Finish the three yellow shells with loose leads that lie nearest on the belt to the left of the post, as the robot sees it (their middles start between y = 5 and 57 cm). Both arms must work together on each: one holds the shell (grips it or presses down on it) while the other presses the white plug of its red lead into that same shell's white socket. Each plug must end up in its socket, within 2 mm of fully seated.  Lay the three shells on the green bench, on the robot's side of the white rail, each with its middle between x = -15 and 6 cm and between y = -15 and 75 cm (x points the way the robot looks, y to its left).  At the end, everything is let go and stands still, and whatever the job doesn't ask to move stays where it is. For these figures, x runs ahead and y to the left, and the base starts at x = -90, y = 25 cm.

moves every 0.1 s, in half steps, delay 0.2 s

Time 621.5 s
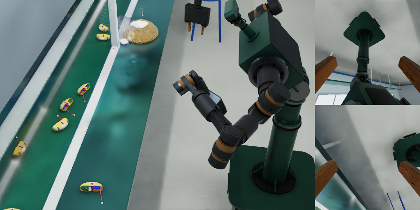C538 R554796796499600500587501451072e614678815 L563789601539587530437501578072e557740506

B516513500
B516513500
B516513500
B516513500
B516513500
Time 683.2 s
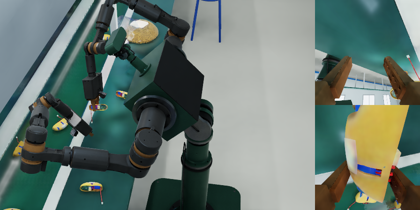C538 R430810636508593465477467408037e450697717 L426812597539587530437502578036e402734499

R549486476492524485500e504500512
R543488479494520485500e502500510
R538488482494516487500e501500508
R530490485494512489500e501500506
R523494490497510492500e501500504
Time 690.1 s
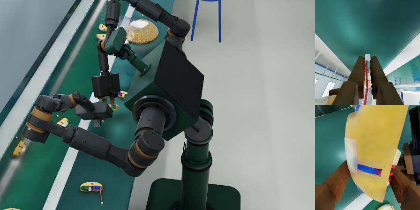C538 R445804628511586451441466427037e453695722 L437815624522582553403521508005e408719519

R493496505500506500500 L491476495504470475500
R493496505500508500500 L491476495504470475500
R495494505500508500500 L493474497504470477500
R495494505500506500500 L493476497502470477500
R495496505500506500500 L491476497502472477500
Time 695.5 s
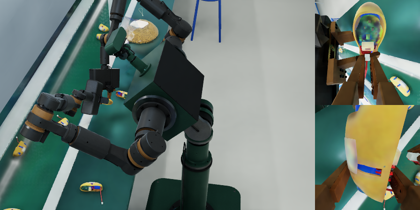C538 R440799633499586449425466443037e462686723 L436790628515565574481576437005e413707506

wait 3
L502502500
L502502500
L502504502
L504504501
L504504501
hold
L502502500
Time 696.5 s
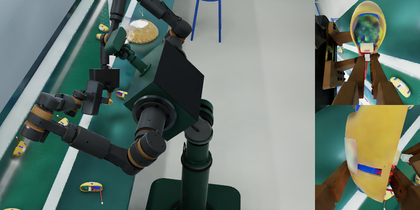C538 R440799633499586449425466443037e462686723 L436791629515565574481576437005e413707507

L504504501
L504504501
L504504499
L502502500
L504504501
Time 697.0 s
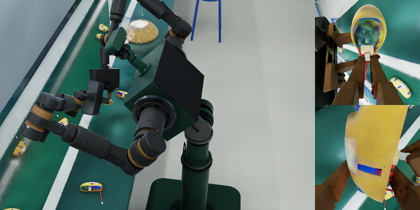C538 R440800633499586450425466443037e462686723 L437791629515565574481576438005e413708508

L504504501
L504504499
L504504499
L504502499
L500500500
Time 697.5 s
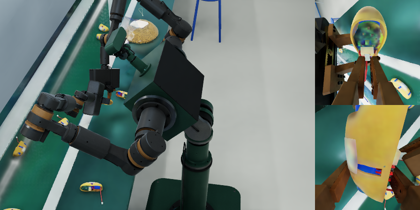C538 R440800633499586450425466443037e462686723 L438792629515565575481576438005e413708508

hold
hold
hold
L504500499
L504502501
L504502501
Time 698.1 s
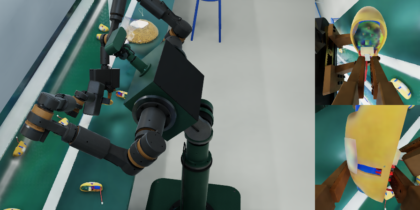C538 R440800633499586450425466443037e462686723 L438792629515565575481576438005e413708508

hold
hold
hold
hold
L498498498500500500514
L495494495500500500507
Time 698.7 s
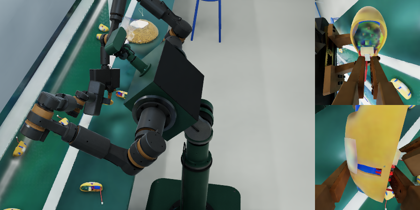C538 R440800633500587450425467443037e462686723 L438792630514565575481576438005e413708509

L491494495
L491492495
L493496497
hold
hold
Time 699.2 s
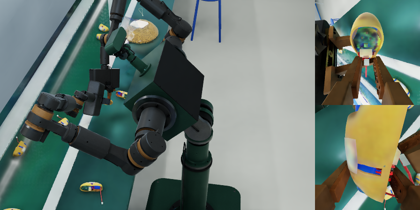C538 R440800633499586449425466443037e462686723 L438791628516565574481575437012e413707507

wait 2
L500500502
L499500504
L497502505
L497502505
L496502503
L496502503
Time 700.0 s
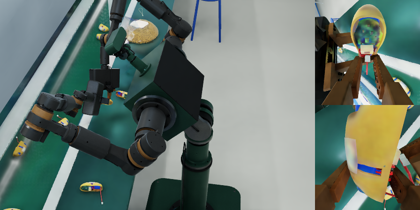C538 R440800633499586449425466443037e462686723 L437791629515565574481576437012e413707508

L499500504
hold
hold
hold
hold
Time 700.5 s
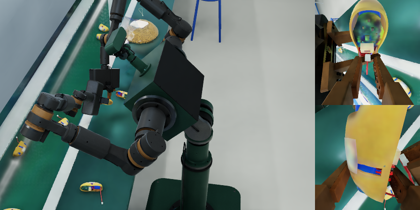C538 R440800633499586449425466443037e462686723 L436792629515565574481576437012e413708508

L500500500500500500495
L500500500500500500495
L500502500500500500495
L500502500500500500495
hold
hold
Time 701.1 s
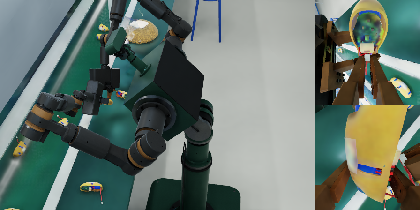C538 R440800633499586449425466443037e462686723 L436792629515565574481576437005e413708508

hold
L500500500500500500508
hold
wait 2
R502502498 L489504494501510508500
R503504495500496500500 L480508489500520514500
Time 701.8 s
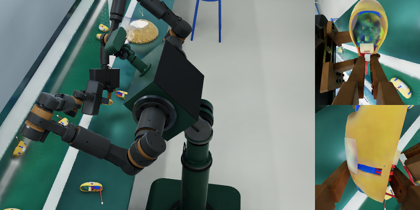C538 R440800633499586449425466443037e462686723 L436792629515565574481576437005e412708508

R505504495502494500500 L482514489501524518500
R507504495500492500500 L486518488502526522500
R505506495500492500500 L492520487502526522500
R505506495500494500500 L494522489502528522500
R505504495500494500504 L498524490502528522500
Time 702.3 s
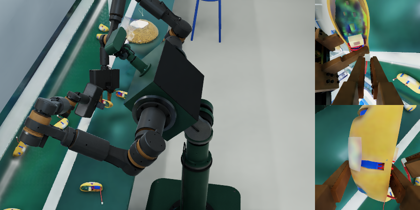C538 R440800632501586450427466440035e460687723 L433795627520568571456571445005e410712506

R507506495500492500500 L497524492502528522500
R507506495500492500500 L501522492502530522500
R505506495500494500500 L503522495502528522500
R505504495500494500500 L506522497500528522500
R505504495500492500500 L506524499498530523500
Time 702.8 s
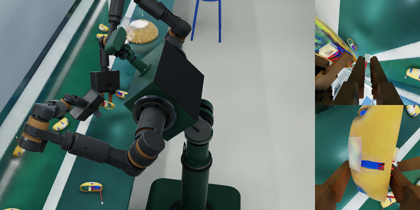C538 R442802631504586450431466436035e458689723 L433801624523571566429559462005e408717506

R505506493500492498500 L506524499500528522500
R507506493500494498500 L508522499500528522500
R507506495500494500500 L508522499498530523500
R505506495500492500500 L508522501498530523500
R504502497 L505512503500516512500
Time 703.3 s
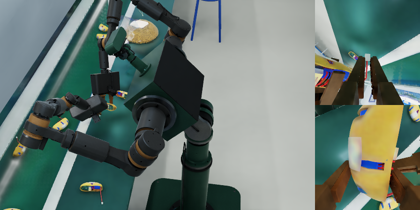C538 R443803629507586450435466432035e455692723 L434807623525577559410541484005e407718511

R504502497500496500500 L505512503500514510500
R503504495 L506516501499520516500
R503504495500496500500 L509514503498518514500
R504502497 L507512503498516512500
R504502497500496500500 L507512503498516512500
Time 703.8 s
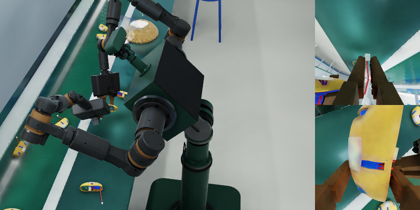C538 R444804628510587451438466429035e454694722 L436812624524581553404527501005e408718516

R504504497 L507512503498516512500
R504504497500496500500 L505510503498514511500
L505510503499512508500
R502502498500496500500 L505510503499510508500
L504508501499510508500
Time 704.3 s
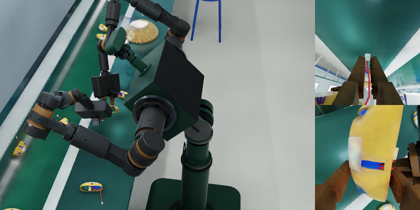C538 R445804628511587451441466427035e453695722 L437815624522585549403517515005e409717522

R502502498 L504506501499510508500
R502502498 L502506502499508506500
R502502500500498500500 L502506502499508506500
R502500500 L502504502499506504500
R502500498 L502504502499504504500
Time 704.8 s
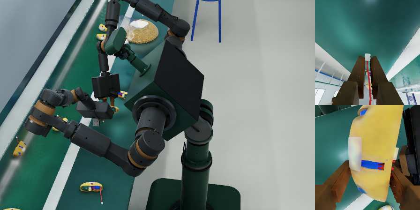C538 R446805627512587452442466426035e452695722 L438817625520586546403510523005e410716525

R502502498500498500500 L502504502499506504500
L502504500499506504500
L500504500501504504500
R502500498 L502506500501506504500
R502502498500498500500 L502504502499506504500
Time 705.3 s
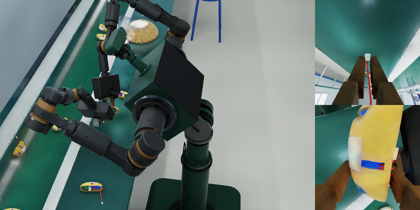C538 R446805627513587452443466425035e452696722 L438818625519587545404506528005e411716527

R502502500 L502504502499506504500
R502500500500498500500 L502504502499506504500
R502502500 L502504500499504504500
R502502498500498500500 L502504502501506504500
L502504502501506504500
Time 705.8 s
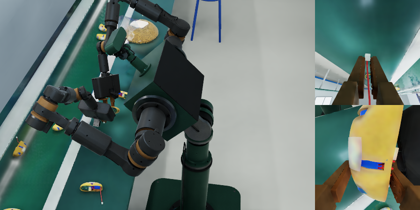C538 R446805627513587452444466424035e451696721 L439819625518589543406503533005e411716529

hold
hold
hold
hold
L500500500500500500521
L500500500500500500521
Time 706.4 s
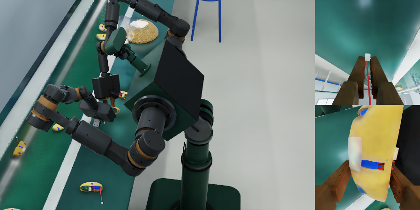C538 R446805627513587452444466424035e451696721 L439820625517589543407501536005e412715530

L500500500500500500514
hold
hold
hold
hold
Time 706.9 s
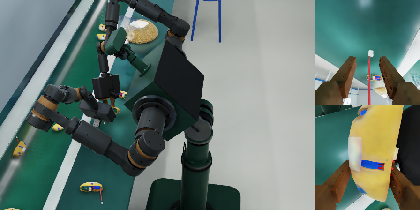C538 R446806627513587452445466424035e451696721 L439820625517589543407501536026e412715530

hold
hold
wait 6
L500502500500504502494
L498504502502506502494
L499504504502506502500
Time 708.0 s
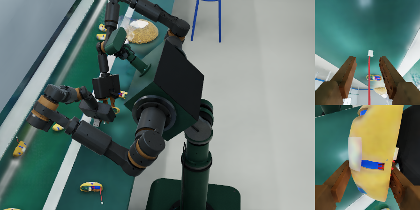C538 R446805627513587452445466424035e451696721 L439820625517589543407501536025e412716530

L501504504502508502500
L500504502502510502500
L500504502502508502500
L501504504504508501500
L501504504504508501500
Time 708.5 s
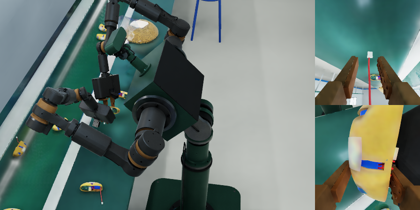C538 R446805627513587452445466424035e451696721 L439821626519588543410498543021e410718529

L500504502502508502500
hold
hold
hold
hold
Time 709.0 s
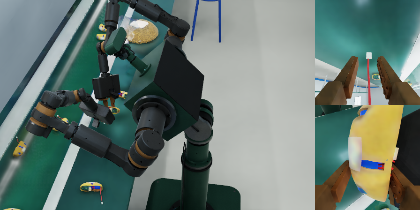C538 R446805627513587452445466424035e451696721 L439821627520588544412496547021e409721528

L500502502
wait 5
L500500502500500500495
L500500500500500500495
L500500500500500500495
L500500500500500500495
L500500500500500500495
L500500500500500500495
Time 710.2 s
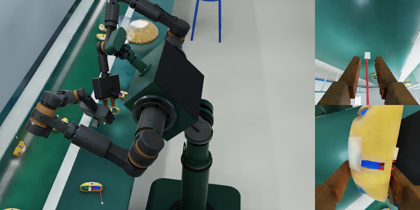C538 R446805627513587452445466424035e451696721 L439821627520587544412496547015e409721529

L500500500500500500495
L500500500500500500495
L500500500500500500495
L500500500500500500495
hold
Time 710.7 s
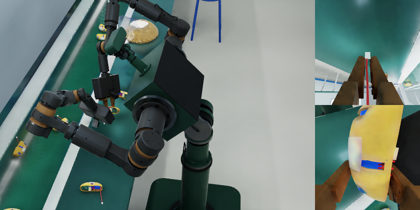C538 R446805627513587452445466424035e451696721 L439821627520587544412496547005e409721529

hold
L500500500500500500508
hold
hold
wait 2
R498498502 L497490496502486489500
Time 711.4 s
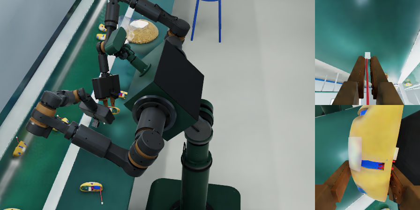C538 R446805627513587452445466424035e451696721 L439821627520587544412496547005e409721528

R497496505500504500500 L493480493503474479500
R494496503500506500500 L491478491502472475500
R492496503500506500500 L491478491504470475500
R495496505500506500500 L491478491504470477500
R495494505500508500500 L490478489504472477500
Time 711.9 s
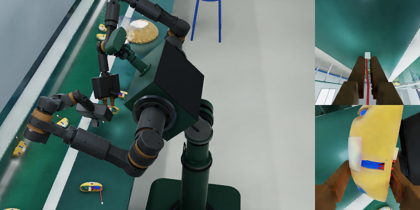C538 R446805627512587452443466425035e452696722 L438818626524583550405508531005e407723522

R495494505500508500500 L492478491504472477500
R495496505 L492478491502470475500
R497496505500506500500 L491476491502470475500
R495496505500508500500 L491476493502470477500
R495496505500506500500 L493478495502470477500
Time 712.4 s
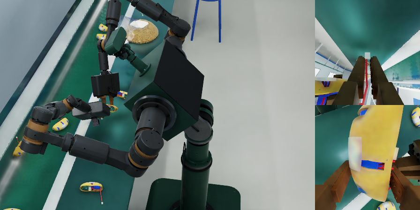C538 R444804628509587451439466429035e454694722 L436811624527576560405529506005e405725511

R495496505500506500500 L493478495502472475500
R495496505500506500500 L495478497500472476500
R495494505500506500500 L493478497500470476500
R495494505500506500500 L493478497500472478500
R495496505500506500500 L493478497500472478500
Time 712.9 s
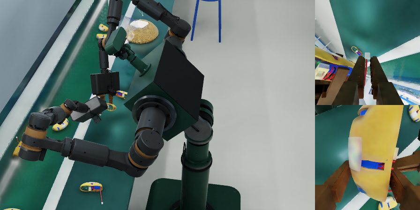C538 R443802630506587450435466432035e456691722 L434805623525569568416550480005e405724504

R495496505500506500500 L498478498500470478500
R495496505500506500500 L498478500500470478500
R498498502 L500488500500484486500
R498498502500504500500 L500488502500486488500
R496496503500506500500 L501484504499480484500
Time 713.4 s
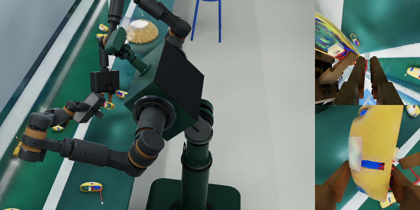C538 R441801631504586450431466436035e458690723 L433799623520564574436566461005e406721500

R496496503 L502486502500484486500
R496498503500502500500 L502488502500484488500
R498498502500504500500 L503488504500484488500
R498498502 L505488503498486488500
R498498502500502500500 L503490504498488490500
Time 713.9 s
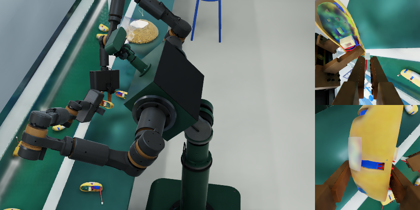C538 R441801631502586450429466438035e459688723 L434796624516561577452573452005e407718499

R498498502500504500500 L503492504501488492500
R496498503 L503492504500488490500
L502492502498490490500
R498500502500502498500 L502492502499492492500
R498500502 L502494502499492494500
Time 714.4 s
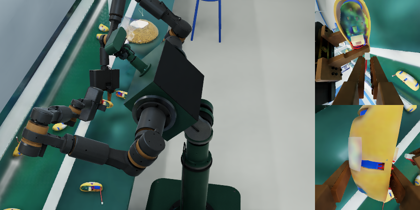C538 R440800632501586450428466440035e460687723 L434793625513560579465577447005e409716500

L502494502499492494500
R500498500 L502496502499494496500
R500498500500502500500 L500496502499496496500
L500496502499496496500
R498498502 L500496502501494496500
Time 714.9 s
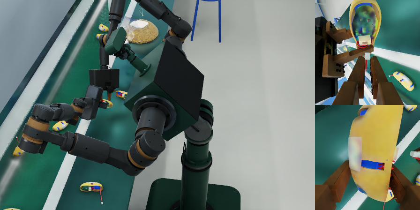C538 R440800632501586450427466441035e460687723 L434792626511560579473578444005e410713501

R498498502500502500500 L502496500501494496500
L502496500499494496500
L502496502499494494500
L500496502499494496500
R498498500500502500500 L500496502499496496500
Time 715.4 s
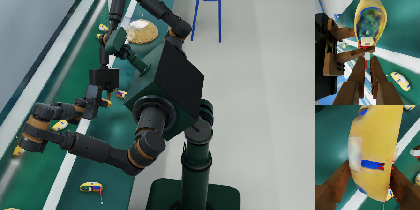C538 R440799632500586450426466442035e461687723 L434791626509560579479579443005e410712501

L502496502499496496500
R498500502500502500500 L502496502499494496500
L500496500499496496500
hold
hold
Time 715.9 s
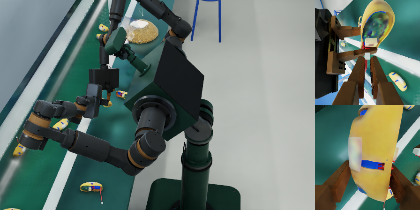C538 R439799633500586450425466442035e461687723 L435790626508560579485579441005e411711502

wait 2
L500502500504502499500
L500504502506504499500
L500504502506504499500
L500504502506504499500
L498506500506506499500
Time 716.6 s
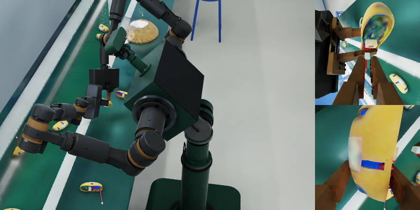C538 R440799633500586450425466443035e461687723 L435790627510558581485581443005e409714500

L498506500508506499500
L498504500508504499500
L498504500506504499500
L498504500506506499500
L498504500506504499500
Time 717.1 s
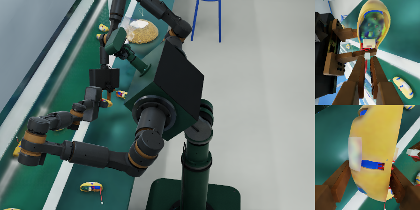C538 R440799633500586450425467443035e461687723 L435791627514554583483584449005e406723497

hold
hold
hold
hold
L502500502
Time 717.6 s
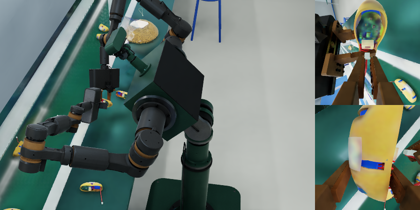C538 R440799633500586450425467443035e461687723 L435792627516551584483586451005e404728495

L502502502
L502504502
L502504502
L502502502
L502502502
L504502501
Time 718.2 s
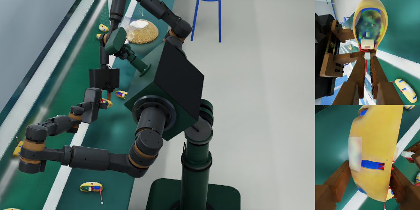C538 R440799633500586450425467443035e461687723 L435792627516551585483586451005e404729495

L504504501
hold
L502502502
L502502502
L504504501
